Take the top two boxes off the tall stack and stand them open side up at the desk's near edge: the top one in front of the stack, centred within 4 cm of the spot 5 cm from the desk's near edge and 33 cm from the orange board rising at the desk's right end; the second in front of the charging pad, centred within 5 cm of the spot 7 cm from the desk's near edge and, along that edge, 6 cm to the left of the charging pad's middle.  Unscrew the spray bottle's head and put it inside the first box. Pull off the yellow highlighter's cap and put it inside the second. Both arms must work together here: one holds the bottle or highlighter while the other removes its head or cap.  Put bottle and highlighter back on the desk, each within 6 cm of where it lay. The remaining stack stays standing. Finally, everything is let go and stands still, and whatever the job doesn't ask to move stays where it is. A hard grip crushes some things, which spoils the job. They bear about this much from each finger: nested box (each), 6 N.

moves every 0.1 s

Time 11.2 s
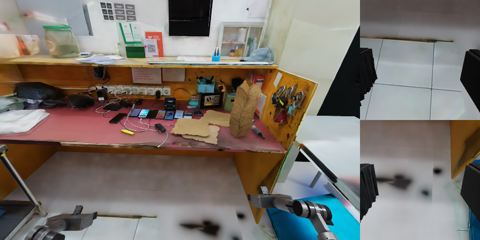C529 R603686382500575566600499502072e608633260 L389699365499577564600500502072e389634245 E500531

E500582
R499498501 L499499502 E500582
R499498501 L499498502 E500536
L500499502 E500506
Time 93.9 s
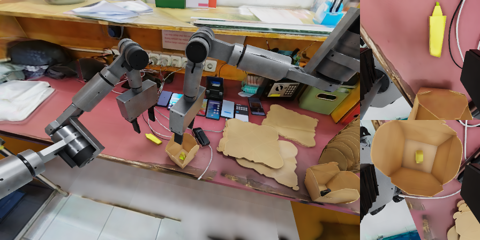C546 R506610339493600506549498587071e581541323 L466619358500600499561500579072e424581316 E500545

done
